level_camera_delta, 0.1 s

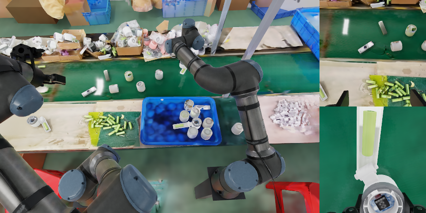R 160 917 933, 0 100 0, -96 0 28, 57. L -456 549 447, -3 88 48, 100 0 6, 87. Camera 975, -2 86 51, 100 2 0

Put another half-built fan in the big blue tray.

R500474500500500500483 L500500500500500500501
